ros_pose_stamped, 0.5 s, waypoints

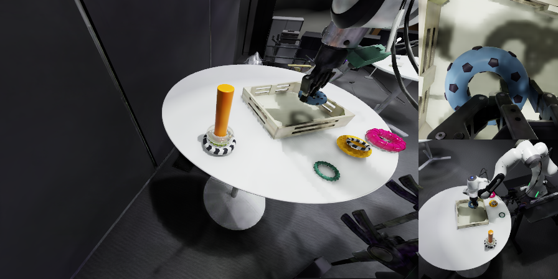R 625 -35 78, 2 0 -100, -5 100 0, 30. Camera 344 496 350, 62 -30 -72, -42 -91 1
pose: {position: {x: 0.6253, y: -0.0346, z: 0.0780}, orientation: {x: -0.023, y: 1.000, z: 0.001, w: 0.010}}
gripper: {position: 0.0297}

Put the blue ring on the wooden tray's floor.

pose: {position: {x: 0.6601, y: -0.0480, z: 0.0453}, orientation: {x: 0.003, y: 1.000, z: 0.000, w: -0.001}}
gripper: {position: 0.0000}
